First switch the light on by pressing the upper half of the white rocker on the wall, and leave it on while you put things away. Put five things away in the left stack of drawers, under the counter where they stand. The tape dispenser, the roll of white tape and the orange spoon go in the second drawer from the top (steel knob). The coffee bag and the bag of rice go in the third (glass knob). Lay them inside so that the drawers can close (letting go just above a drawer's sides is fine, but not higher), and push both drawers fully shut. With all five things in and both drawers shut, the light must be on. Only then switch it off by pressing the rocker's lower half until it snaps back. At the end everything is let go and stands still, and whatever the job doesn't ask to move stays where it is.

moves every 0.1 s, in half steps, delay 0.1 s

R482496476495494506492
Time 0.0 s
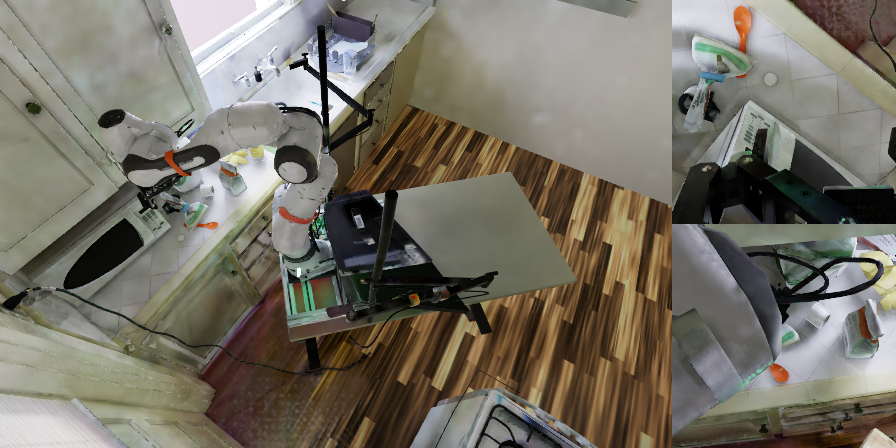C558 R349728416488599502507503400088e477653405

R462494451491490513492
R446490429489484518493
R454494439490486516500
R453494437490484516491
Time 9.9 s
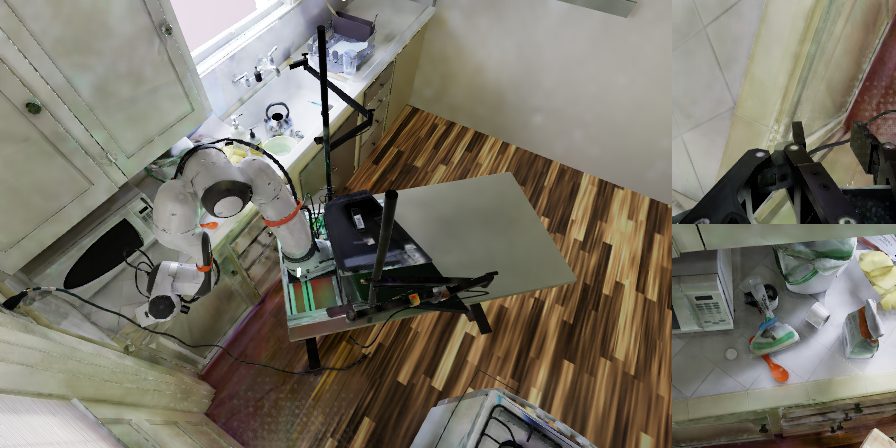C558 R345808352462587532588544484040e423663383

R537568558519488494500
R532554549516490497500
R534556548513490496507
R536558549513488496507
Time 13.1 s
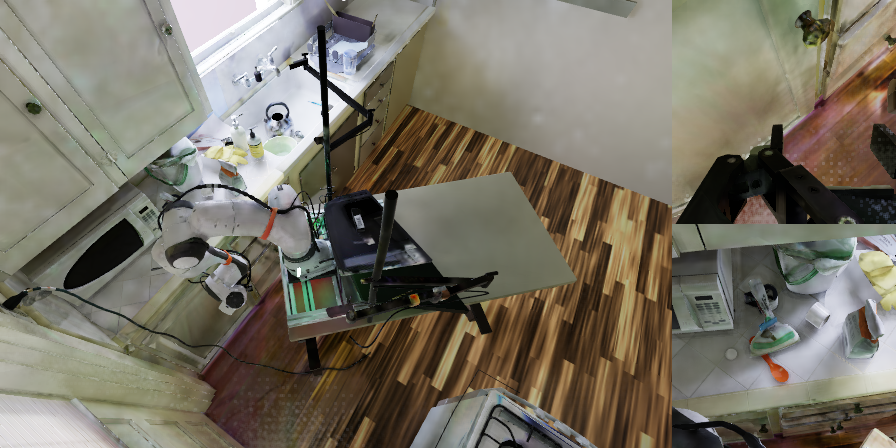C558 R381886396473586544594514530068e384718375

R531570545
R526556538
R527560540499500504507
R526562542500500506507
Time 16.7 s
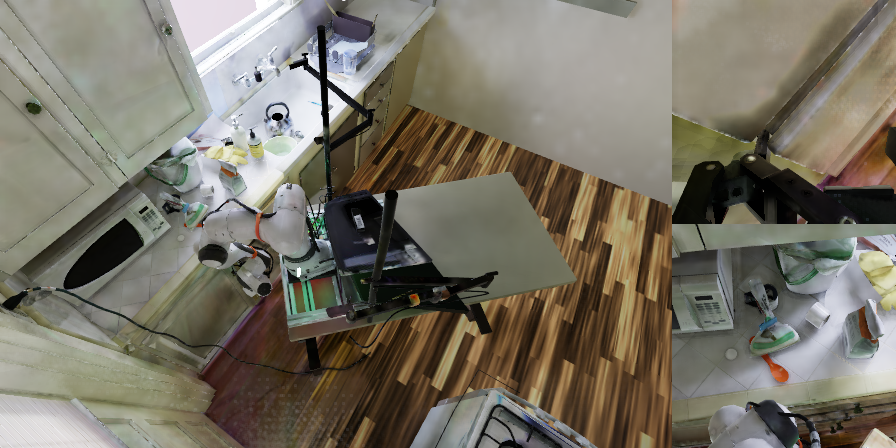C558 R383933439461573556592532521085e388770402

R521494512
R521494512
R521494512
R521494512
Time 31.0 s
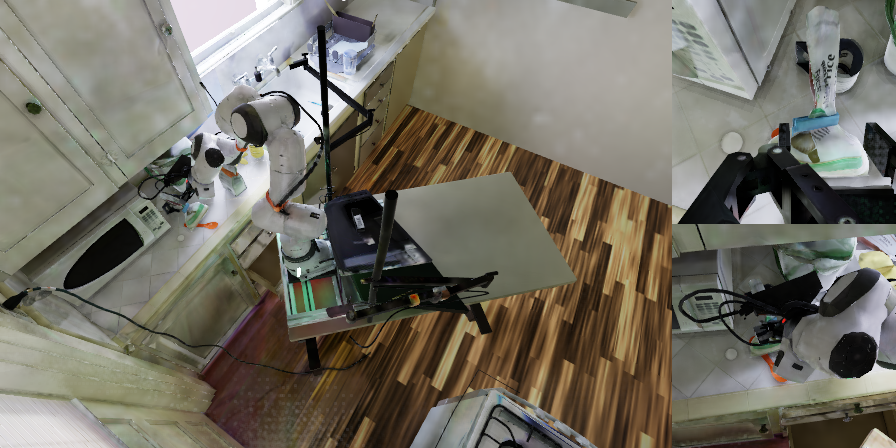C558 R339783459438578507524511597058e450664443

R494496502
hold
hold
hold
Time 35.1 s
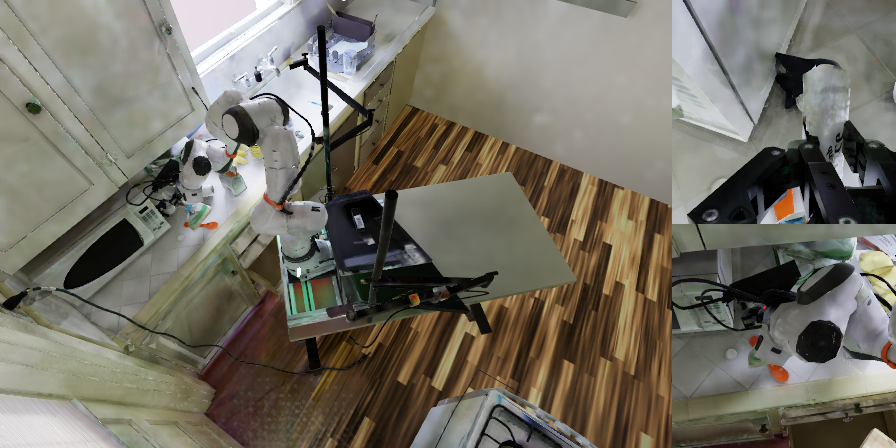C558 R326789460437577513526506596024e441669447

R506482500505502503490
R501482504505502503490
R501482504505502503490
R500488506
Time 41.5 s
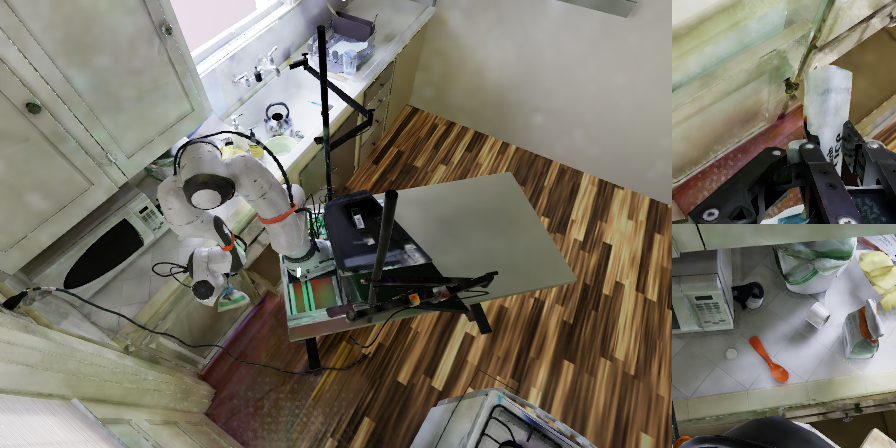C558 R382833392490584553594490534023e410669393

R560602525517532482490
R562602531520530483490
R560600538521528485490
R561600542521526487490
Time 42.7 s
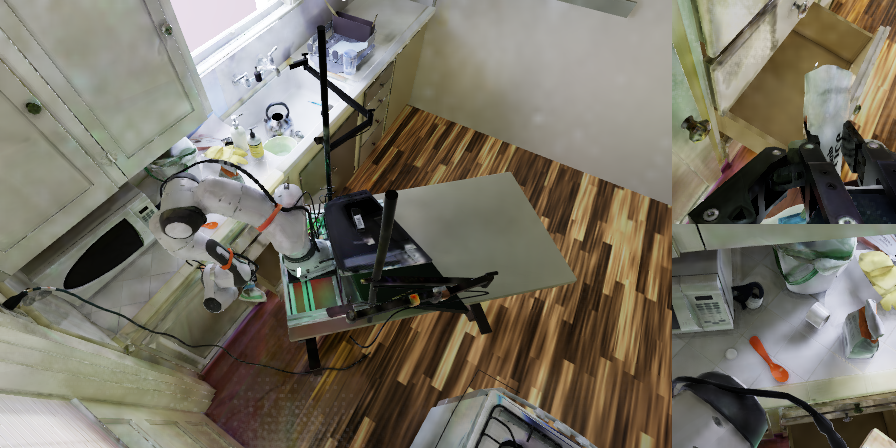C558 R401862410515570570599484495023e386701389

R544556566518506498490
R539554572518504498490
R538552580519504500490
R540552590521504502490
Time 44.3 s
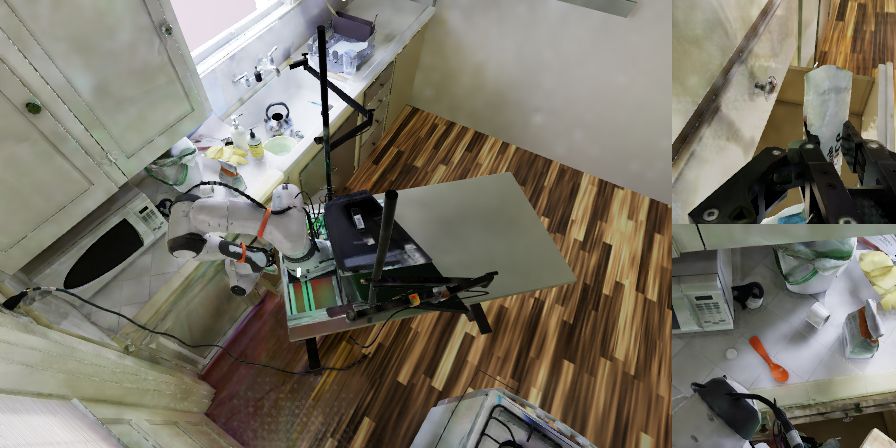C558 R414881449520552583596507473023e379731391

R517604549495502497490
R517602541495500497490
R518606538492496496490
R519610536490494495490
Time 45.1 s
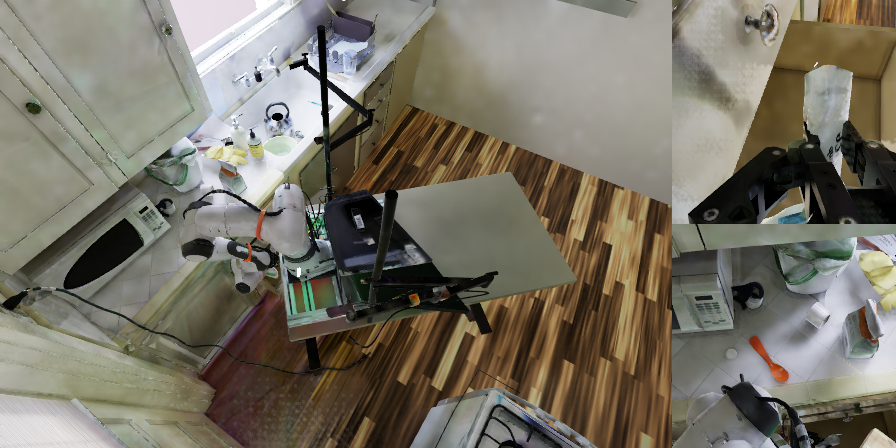C558 R413906454518560578595509472023e381752398

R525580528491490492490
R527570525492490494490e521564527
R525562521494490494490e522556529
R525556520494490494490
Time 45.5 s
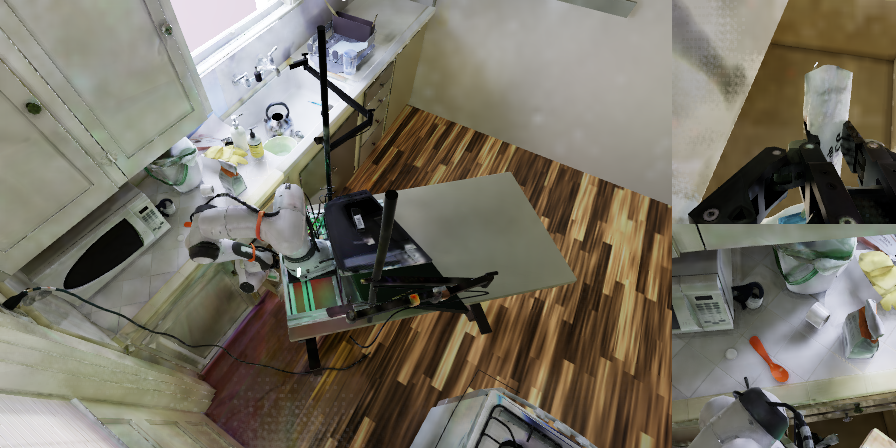C558 R412915455514563576596508475023e383759401

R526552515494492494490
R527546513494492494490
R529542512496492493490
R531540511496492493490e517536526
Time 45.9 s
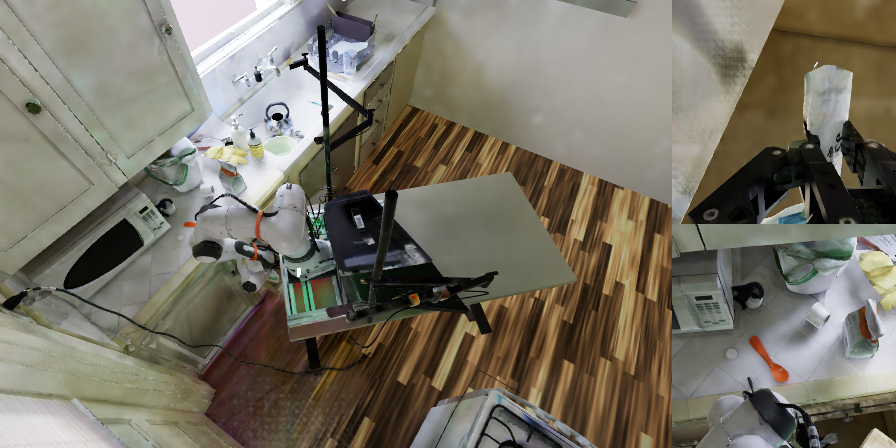C558 R412920455512565575597509476023e385763404

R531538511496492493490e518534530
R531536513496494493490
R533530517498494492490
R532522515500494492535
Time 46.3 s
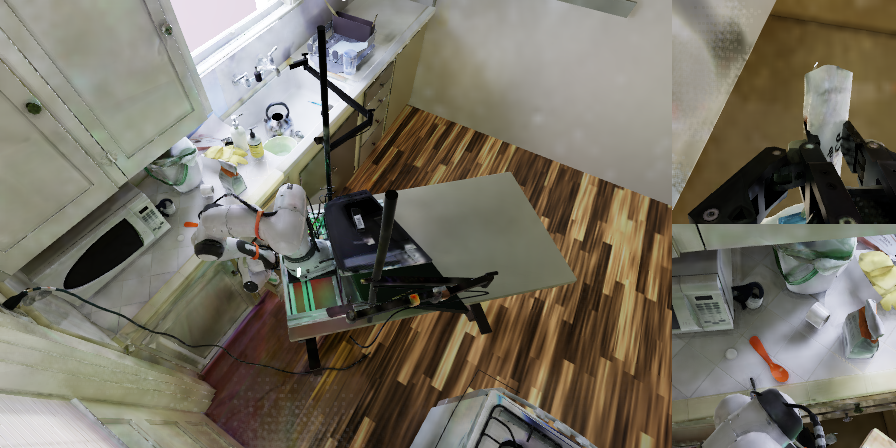C558 R411924455511568573597509477023e386765406

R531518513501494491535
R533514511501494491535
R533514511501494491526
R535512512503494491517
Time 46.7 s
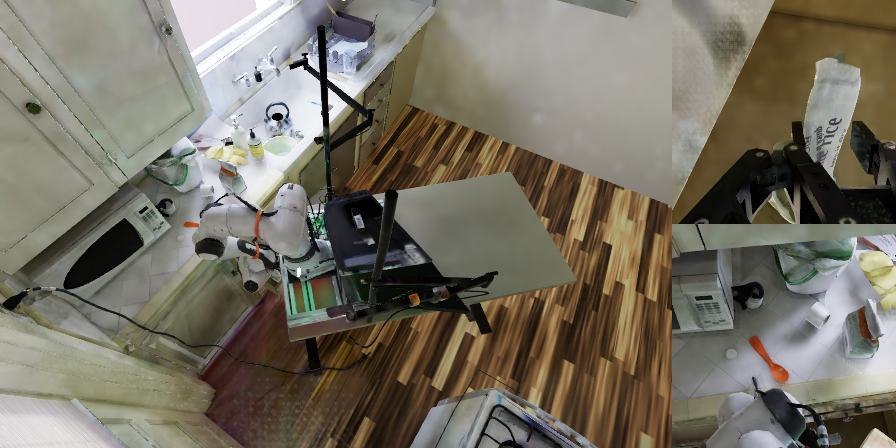C558 R412925455511568573597509477050e386766407

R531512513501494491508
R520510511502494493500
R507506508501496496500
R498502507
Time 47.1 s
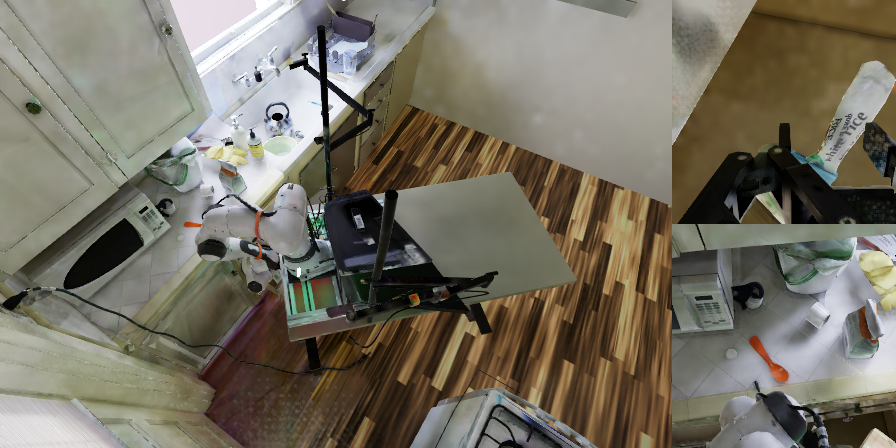C558 R416926456511567574598506479058e387768407

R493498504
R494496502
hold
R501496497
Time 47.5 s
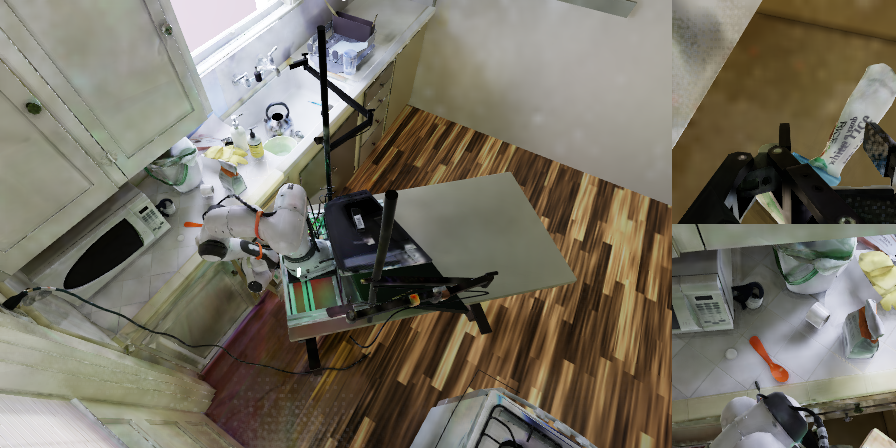C558 R415927457511567574598506480058e387769407

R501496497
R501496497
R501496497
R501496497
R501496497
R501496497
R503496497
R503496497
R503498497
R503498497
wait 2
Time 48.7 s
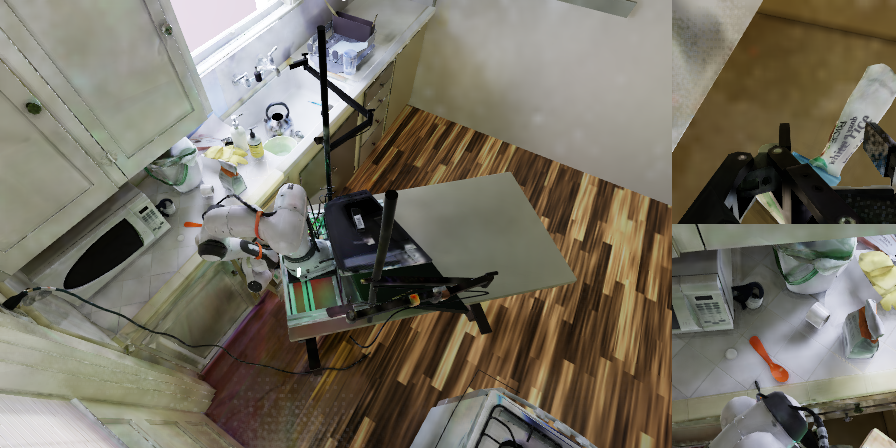C558 R415926457511567574598505480058e387768407

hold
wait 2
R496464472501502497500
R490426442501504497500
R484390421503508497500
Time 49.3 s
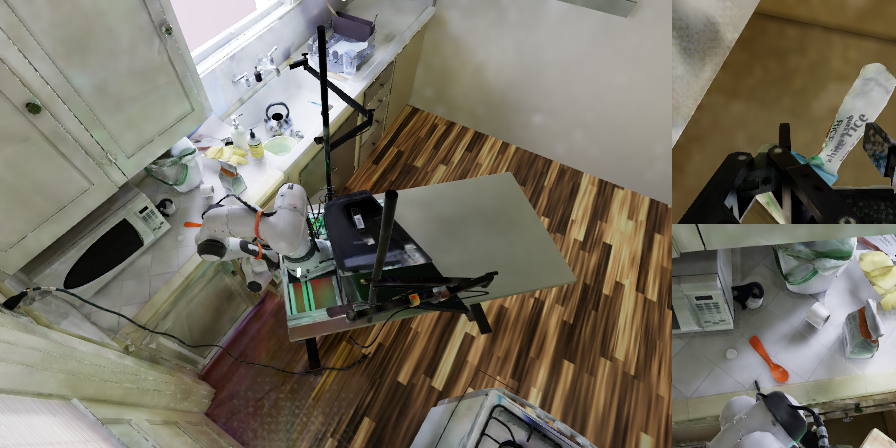C558 R416924454513567573597505478058e386764406

R479364412506510498500
R478348415508514500500
R484340421511518501500
R488338428511524501500
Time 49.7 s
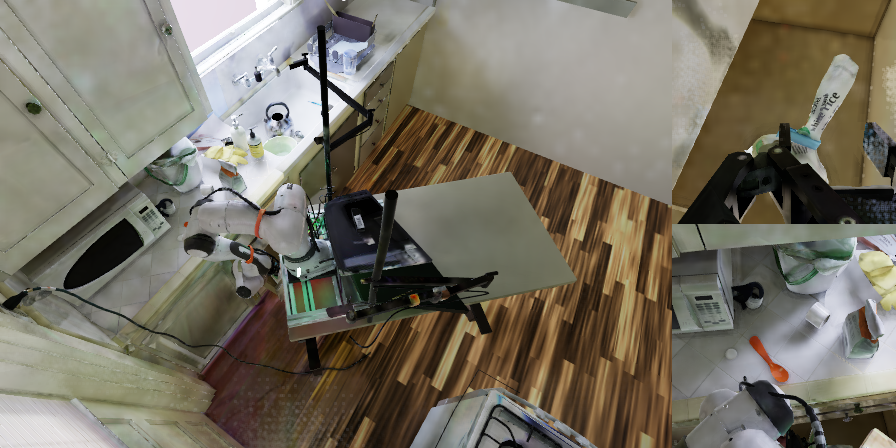C558 R413907440520567572595506469058e381748403

R490338434509526501500
R490338440508528504500
R489336445508530504500
R488334449506532505505
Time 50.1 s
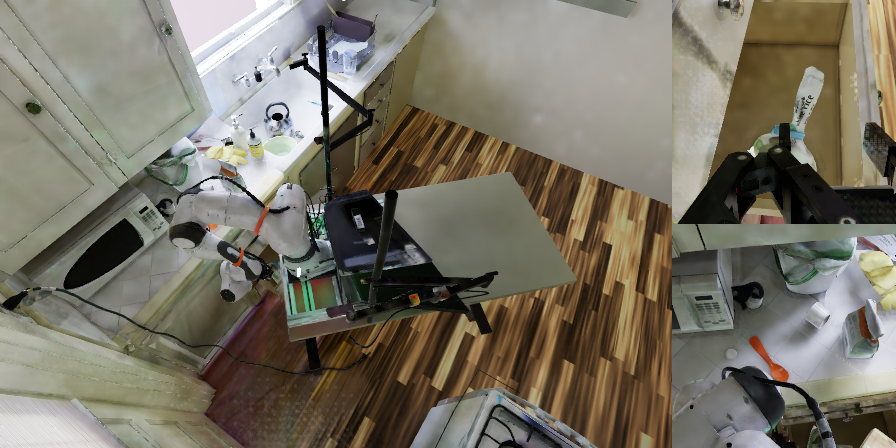C558 R411886428530566569588509454058e380727401

R487334452506532505505
R484334457504532507505
R484334461502534508500
R479332467501534510500
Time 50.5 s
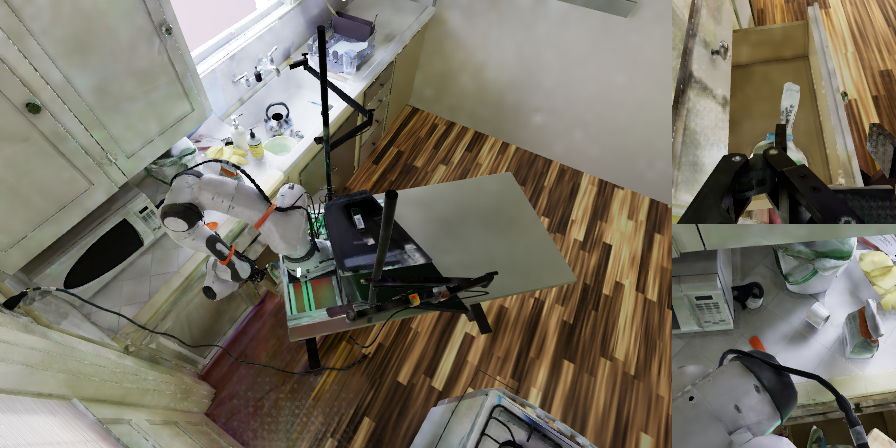C558 R409865419540566563578512438064e384706404

R477332472502534512500e591330510
R466332485500534515500e609332506
R458332494499534517500
R440338510496534522505
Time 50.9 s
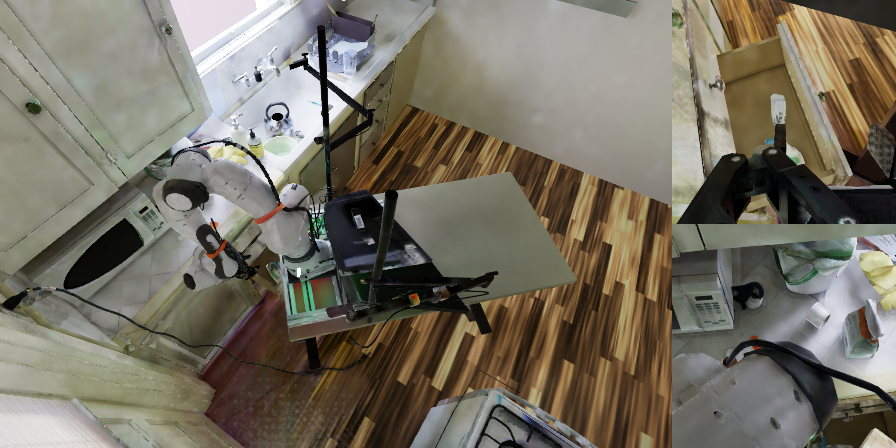C558 R405843414548570553563515424064e397684407

R428346524495536525505
R417356543492536528500
R412366554490536528500
R409382564487534531500
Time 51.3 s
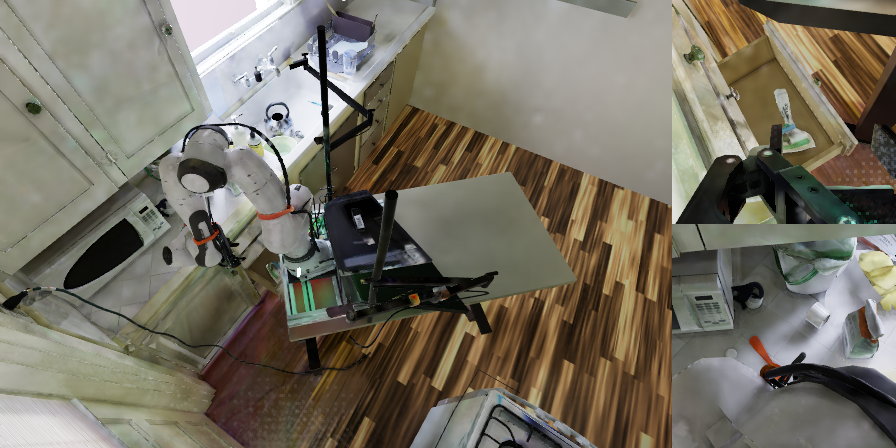C558 R393822419548578540543519412069e414666408

R408394566483532533500
R407406571480532536500
R407414577480530538500
R409418585481528539500
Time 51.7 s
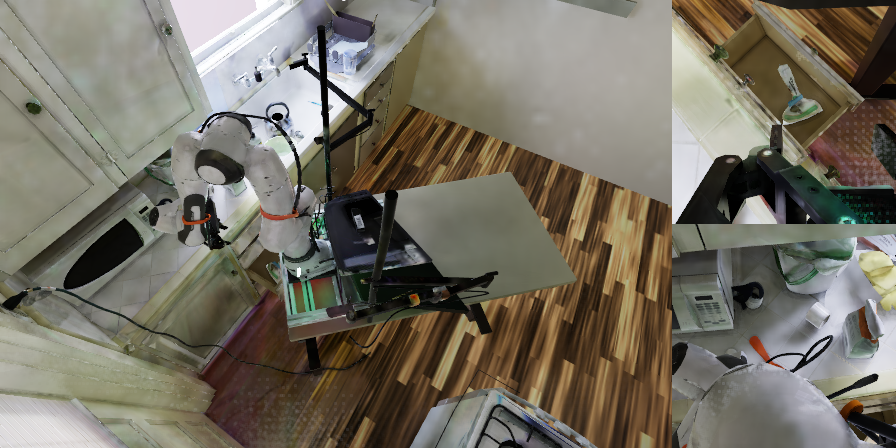C558 R381808430540588524523516404069e429658408

R413420590481528541500
R421418589484526543500
R426416592486526544500
R436412591489524545500
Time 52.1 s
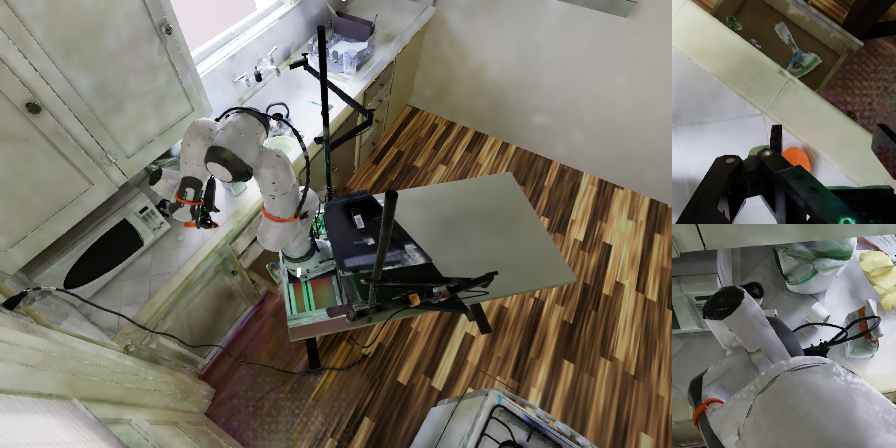C558 R371797445524597510504510401069e439654407

R442410591491524545500
R455408591493524546500
R463406591495524545500
R478408591500524546500
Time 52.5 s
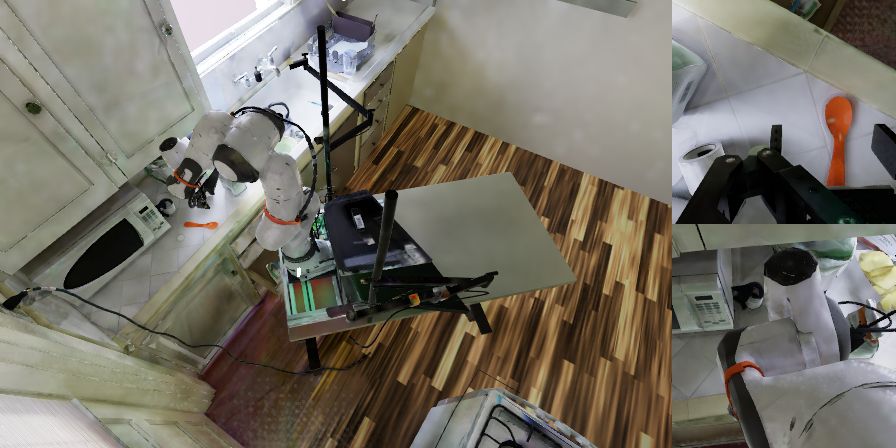C558 R365784459501600504487504401069e447652404

R492410590503524545500
R510426585504524541500
R524442578507522536500
R528456569505520530500
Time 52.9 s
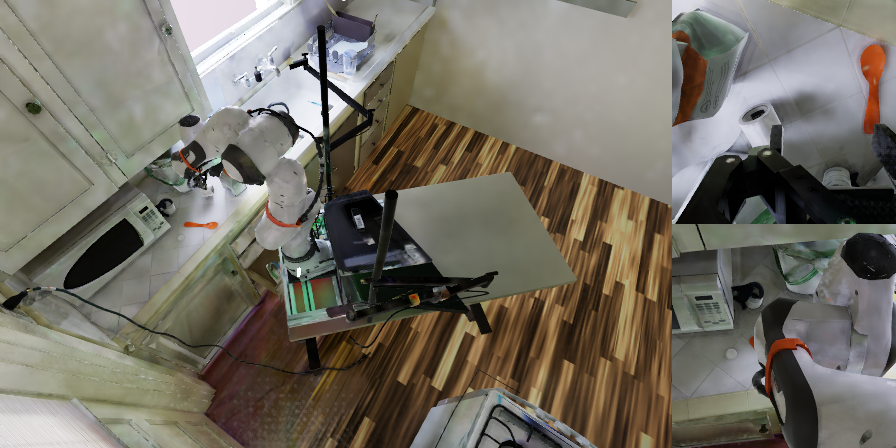C558 R367773474481598507472501404069e454651401

R537470564506520525500
R541480565507520523500
R545488564509520522500
R532492549507514517500
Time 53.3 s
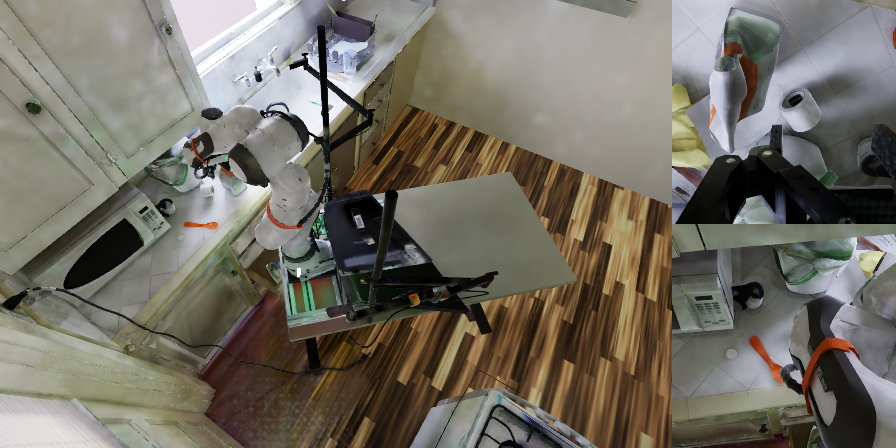C558 R374770485470595513460500408069e459651400

R529494539506512513500
R523494533505510511500
R520494531505510511500
R517494528507508508500
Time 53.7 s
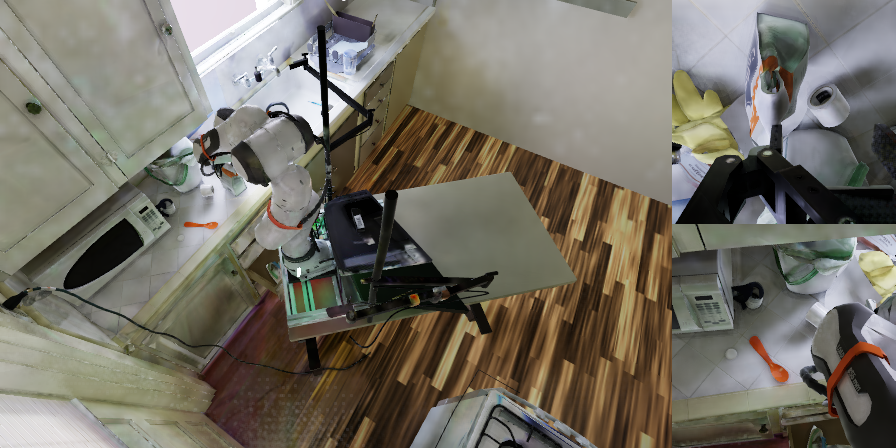C558 R380770491466592518453500412069e461651400

R512494524506506506500
R506494519504504505500
R503492518504504505500
R503492518504502505500
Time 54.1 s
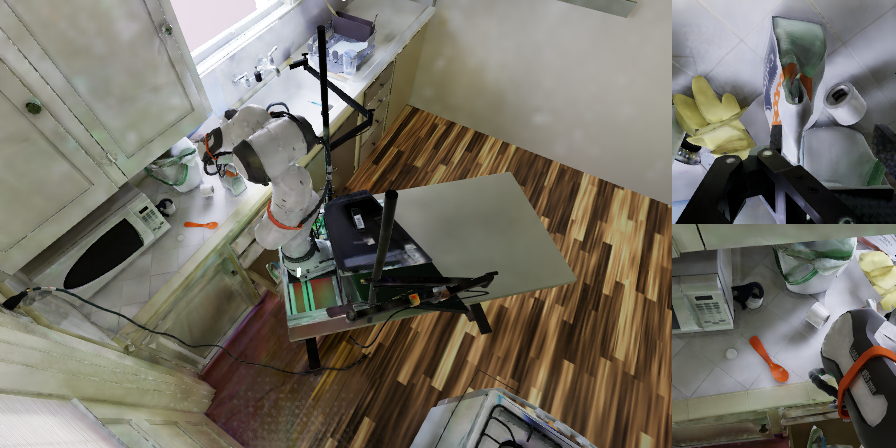C558 R384771493465591521449500414069e462651400

R503492518504502505500
R503494518504502505500
R498492513
R492492509
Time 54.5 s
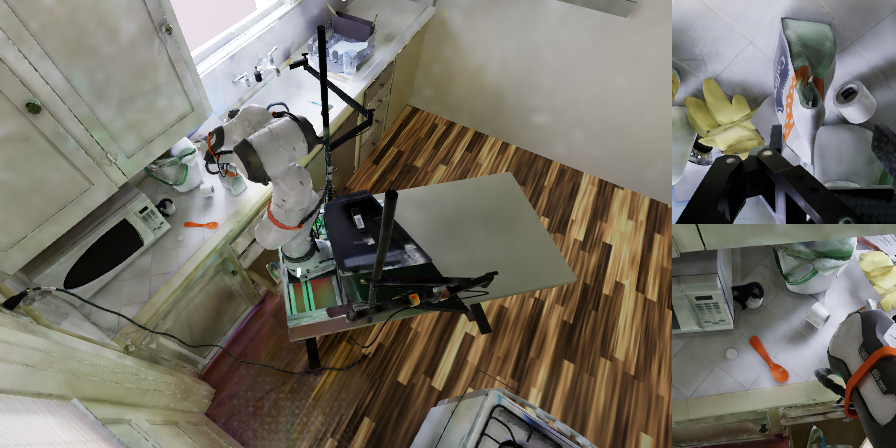C558 R386771496465591523446500416069e462651400

R487492506
R487492504
R487492504
R486492502
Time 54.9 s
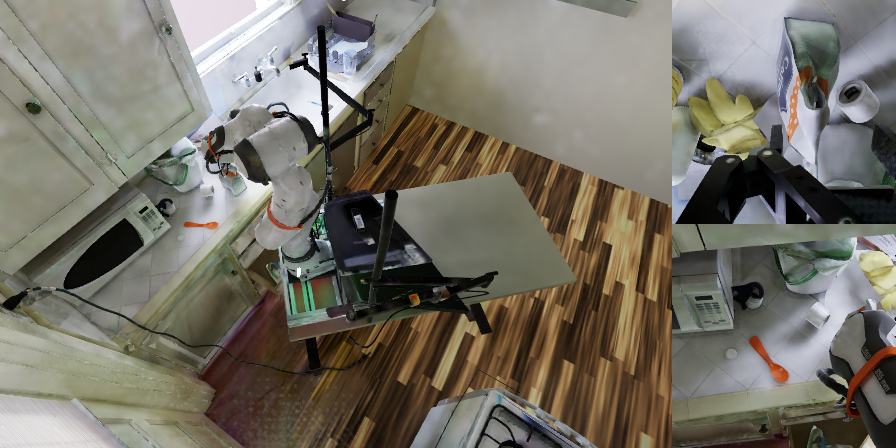C558 R386771496464590523446500416069e463651400

R489494504
R491494505
R495496506
R497498505
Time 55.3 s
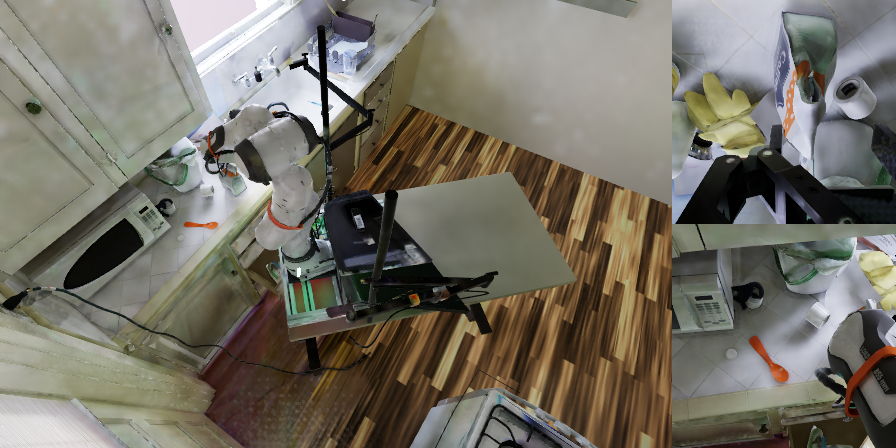C558 R385770496463590523447500415069e463651400

R497500503
hold
hold
hold
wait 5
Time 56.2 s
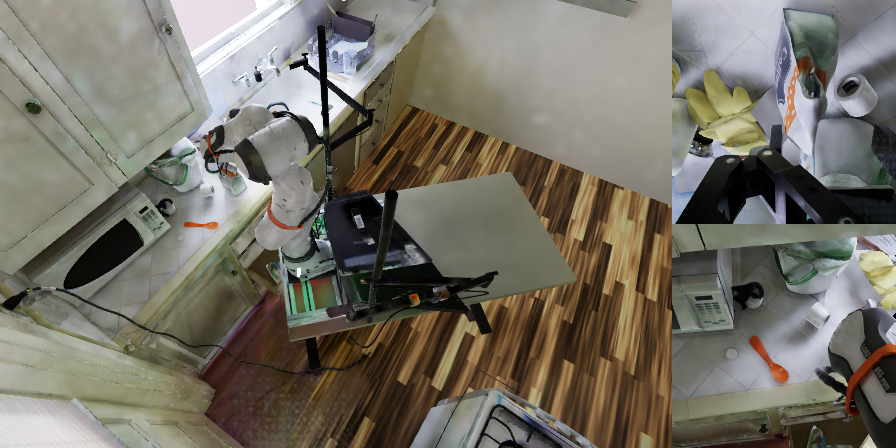C558 R385770496463590524447501415069e463651401

hold
hold
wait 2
R491524505493500490500
R483548512485498479500
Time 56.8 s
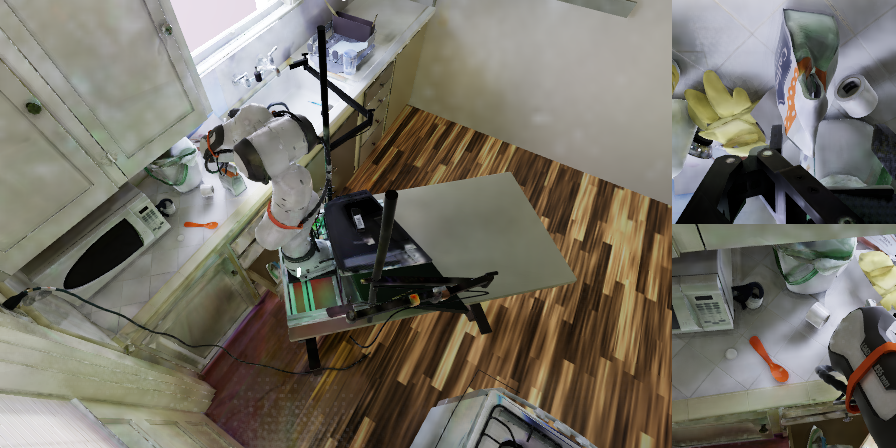C558 R385770496463590522448500415069e461651402

R475570522480498469500
R475584533480498462500
R476584539482500464500
R480578538486502467500
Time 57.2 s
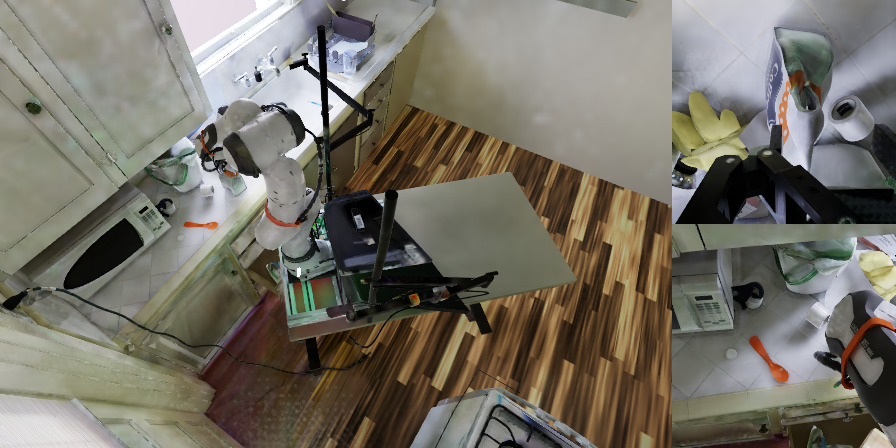C558 R381779497476596511450498414069e452652410

R485560532490502474500
R492544528493502479500
R496524520497502484500
R500512515498502488500
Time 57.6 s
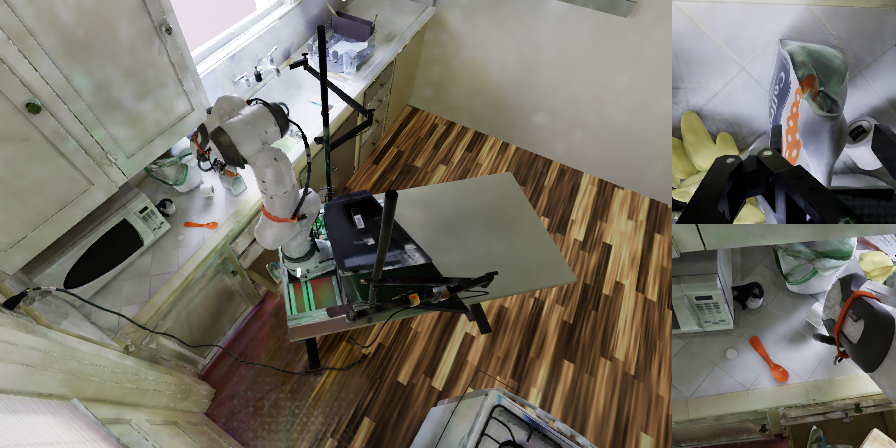C558 R378788500486599506450498414069e443655418

R503504510501502491460
R506500506502502493460
R508500504503502495460
R509500503501502496460
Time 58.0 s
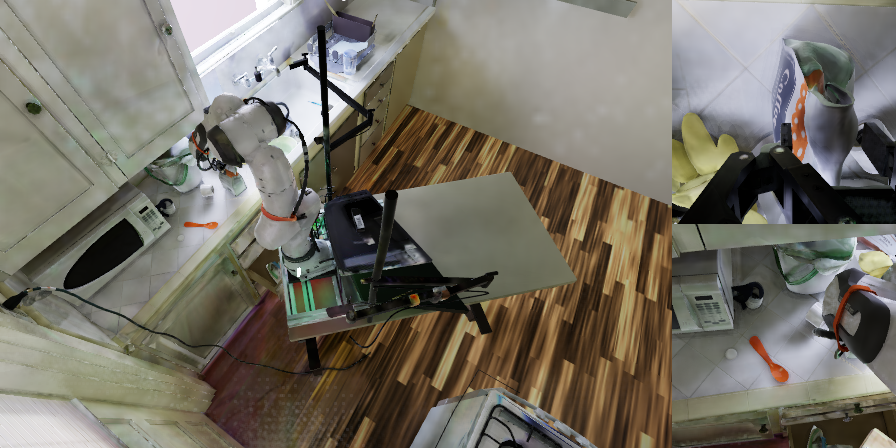C558 R377788501488599506449499414046e441656420

R509500503501502496460
R506500500501502496464
R504500499501500497472
R504502499499500498473
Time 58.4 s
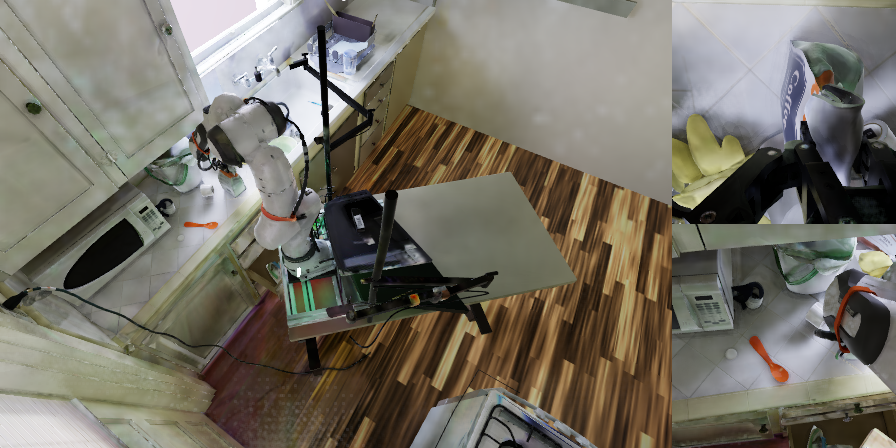C558 R378788501490599506449500414028e441656420

R504502499500500500473
R504500499
hold
hold
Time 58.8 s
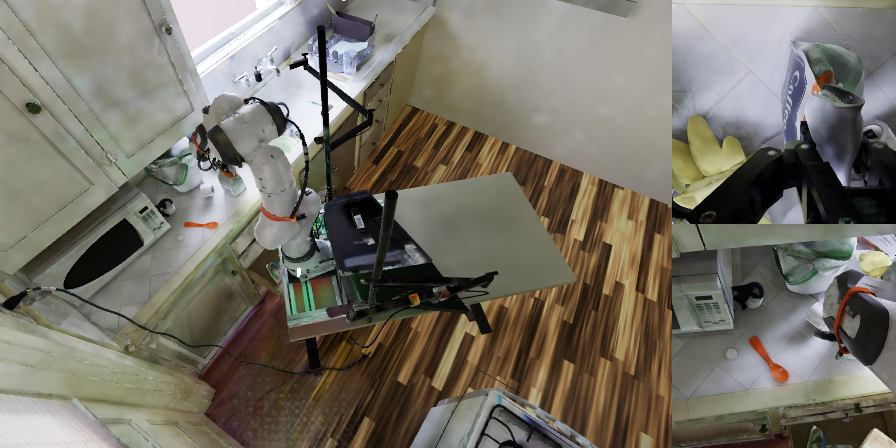C558 R378788501490599506449500414028e442656419

hold
R512456492
R523410487
R519412488
R512422492
R504450492
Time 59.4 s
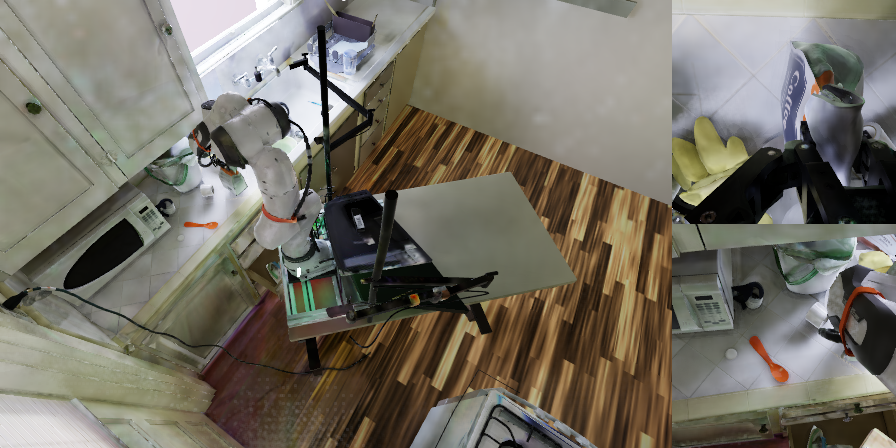C558 R381780500491599505449500414028e445654416

R502476493
R503488495
R501492496
R499490498
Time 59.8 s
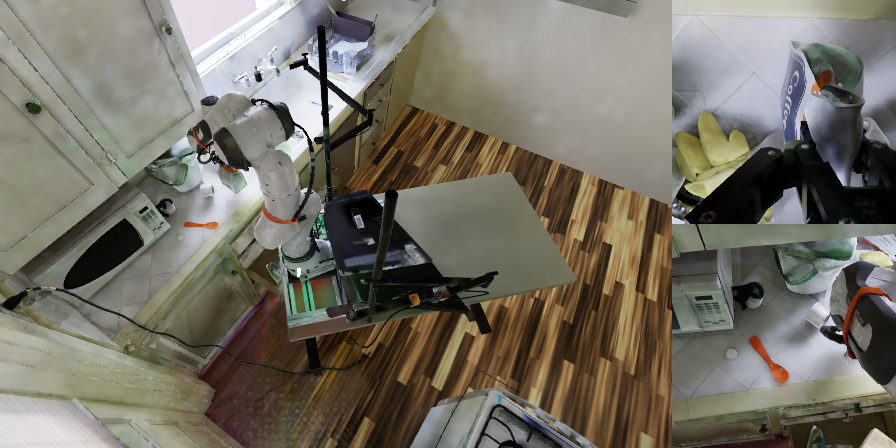C558 R381778500491599505449500414028e447653414

R499488498
R497490499
R497494499
hold
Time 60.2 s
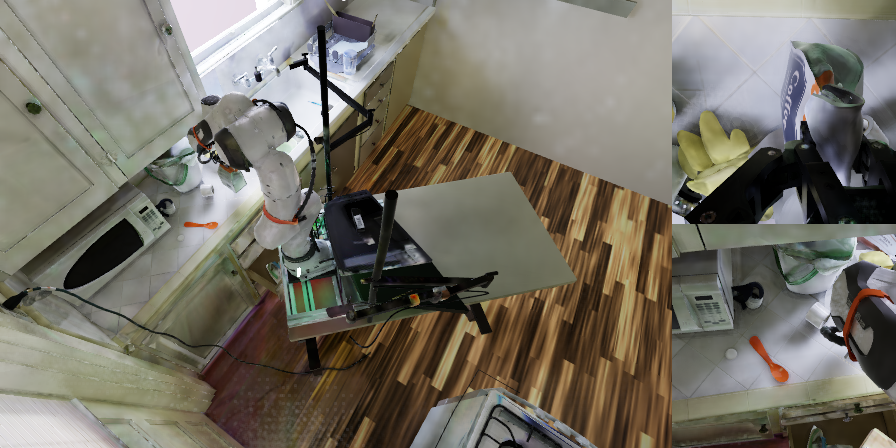C558 R381777500490599506449500414028e448653413

hold
R499504503
R499502504
R499502504
